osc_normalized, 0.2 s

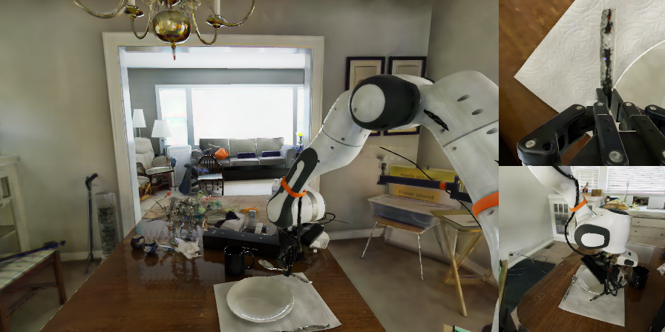R 551 -216 70, 1 2 -100, -5 100 2, 12. Camera 138 536 611, 60 -78 -18, -79 -61 -1

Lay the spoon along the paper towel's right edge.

[0.120, -0.050, -0.006, -0.005, 0.002, 0.351, 1.00]
